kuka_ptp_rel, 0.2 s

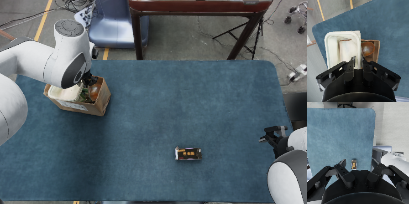R joints -6 -42 -11 -154 -8 112 32, 313 -358 321, 1 -1 -100, -100 -3 -1, 85. L joints -1 18 -1 -112 19 130 -49, 613 269 191, 3 25 -97, -18 -95 -25, 18. Camera 248 -31 867, 39 0 -92, 2 -100 0

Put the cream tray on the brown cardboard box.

L: PTP_REL {A1 -0.03, A2 0.00, A3 0.03, A4 0.07, A5 0.01, A6 -0.10, A7 -0.21}
L: GRIP(58.8)
